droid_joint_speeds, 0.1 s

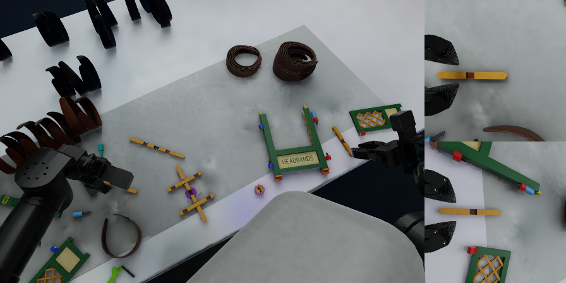R joints 39 -24 -46 -118 -12 57 41, 223 -565 49, 50 -2 -87, -3 -100 0, 30. L joints -61 42 -80 -74 -26 -9 -71, 491 236 29, 1 1 -100, -70 71 0, 30. Camera 165 21 872, 34 -17 -93, -44 -90 0

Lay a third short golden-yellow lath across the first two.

[0.00, 0.00, 0.00, 0.00, 0.00, 0.00, 0.00, 0.67, 0.02, -0.03, -0.01, 0.06, -0.02, -0.01, 0.04, 0.67]
